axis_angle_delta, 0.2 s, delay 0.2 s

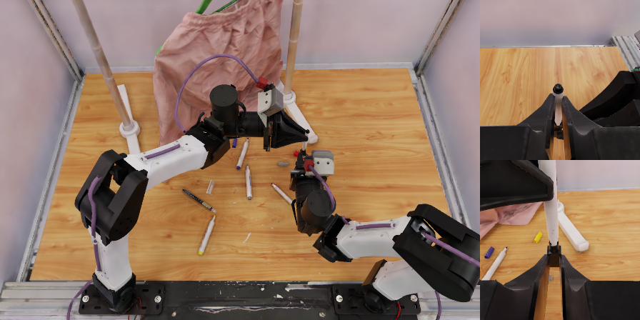R 302 -138 175, 100 -1 5, -1 -100 -3, 12. L 315 -130 255, -4 -100 1, -100 4 1, 8. Camera -171 -9 979, 50 3 -86, 0 -100 -3

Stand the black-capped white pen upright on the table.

right position: 0.0 0.0 1.8; rotation: 0.41 -0.91 0.06 1.0; gripper: 0.0
left position: 0.0 -0.1 0.0; rotation: 0.88 0.26 0.39 0.2; gripper: 0.0
